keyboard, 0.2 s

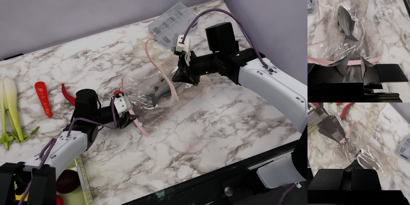R 66 601 295, -84 53 9, 19 12 97, 0. L -84 711 212, 84 38 38, 41 -1 -91, 44. Camera 743, -1 95 33, 100 1 0

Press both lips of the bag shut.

R> a20 r5 s9 i1 e1 j1
